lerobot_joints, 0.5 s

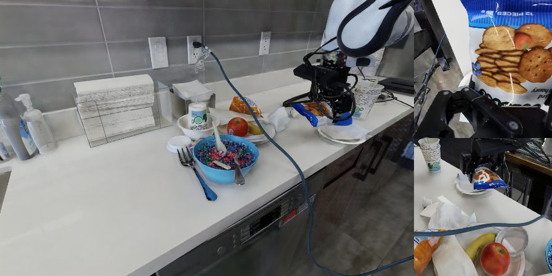R joints 27 19 -25 -134 3 150 106, 509 -7 86, -3 -11 -99, 96 -28 0, 81. Camera 194 667 367, 73 -46 -50, -54 -84 0
{"j1.pos": 26.6, "j2.pos": 19.0, "j3.pos": -24.5, "j4.pos": -134.1, "j5.pos": 3.0, "j6.pos": 149.6, "j7.pos": 106.2, "grip.pos": 92}

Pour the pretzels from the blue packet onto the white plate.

{"j1.pos": 8.8, "j2.pos": 18.4, "j3.pos": -12.3, "j4.pos": -136.9, "j5.pos": 28.0, "j6.pos": 155.1, "j7.pos": 77.6, "grip.pos": 70}
